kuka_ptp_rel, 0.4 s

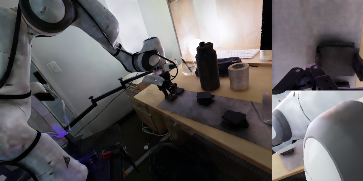R joints 19 38 9 -111 -9 149 6, 546 293 23, 0 1 -100, -44 90 1, 49. Camera 387 -373 457, -1 91 -42, 91 -17 -38

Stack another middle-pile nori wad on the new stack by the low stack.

PTP_REL {A1 0.04, A2 0.20, A3 0.03, A4 0.29, A5 -0.25, A6 -0.17, A7 0.26}
GRIP(9.6)
